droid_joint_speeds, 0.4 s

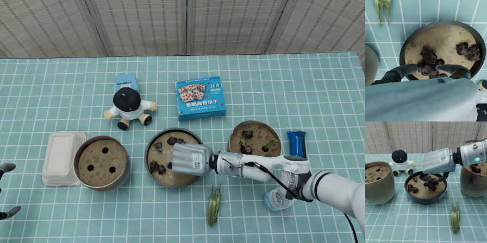R joints 66 -83 6 -66 -127 43 11, 417 -36 87, 24 0 -97, 1 100 0, 36, tips 1 102 124, -9 135 144, -13 84 77, -31 89 70, -47 89 61. L joints -7 -65 -4 -90 87 83 7, 334 414 173, 46 -36 -81, 88 4 48, 96, tips -1 70 144, 10 156 152, 17 85 87, 30 82 75, 47 84 65. Camera 220 -23 861, 39 0 -92, -3 -100 -1

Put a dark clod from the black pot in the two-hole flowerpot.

[-0.01, -0.10, -0.02, 0.12, -0.01, 0.05, -0.01, 0.58, 0.000, 0.000, 0.000, 0.000, 0.000, 0.000, 0.000, 0.000, 0.000, 0.000, 0.000, 0.000, 0.000, 0.000, 0.000, 0.00, 0.00, 0.00, 0.00, 0.00, 0.00, 0.00, 0.01, 0.000, 0.000, 0.000, 0.000, 0.000, 0.000, 0.000, 0.000, 0.000, 0.000, 0.000, 0.000, 0.000, 0.000, 0.000]
